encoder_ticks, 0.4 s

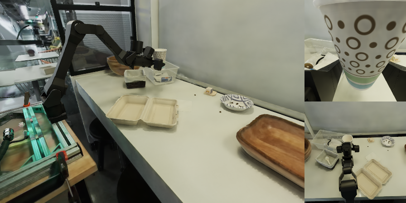R joints -1 123 72 37 4 1, 598 -24 177, 97 -9 -24, -9 -100 1, 66. Camera -60 -685 392, 59 67 -45, 74 -67 -3
2036,3445,2870,2468,2097,2055,66

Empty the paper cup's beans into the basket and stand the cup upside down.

2088,3448,2884,2463,2087,2088,65
